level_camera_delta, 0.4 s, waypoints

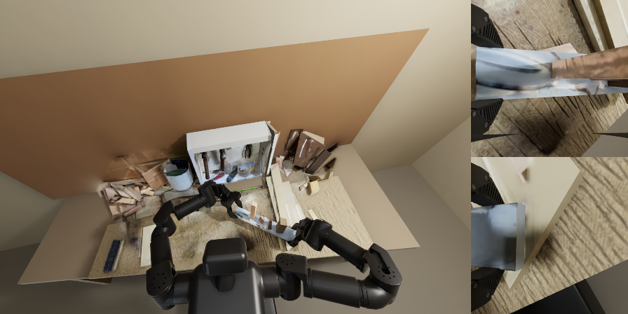R 308 1168 317, -23 97 11, -42 0 -91, 79. L -14 1161 468, 45 87 -21, -43 0 -90, 67. Camera 1244, -2 77 63, 100 3 0

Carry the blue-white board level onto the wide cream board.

R636500574500459500459 L604501449500458500460
